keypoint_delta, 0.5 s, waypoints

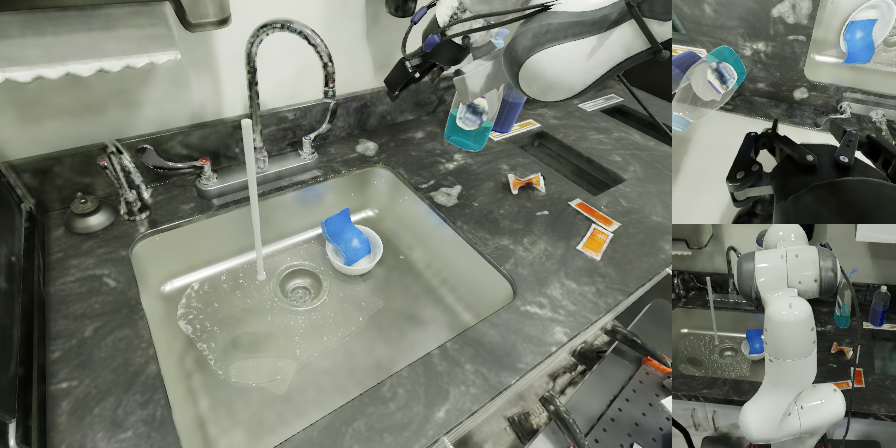R 156 281 630, -17 83 53, -81 19 -55, 89. Camera 467, 6 71 70, 100 -8 0

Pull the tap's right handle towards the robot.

R450511535434506499514515441
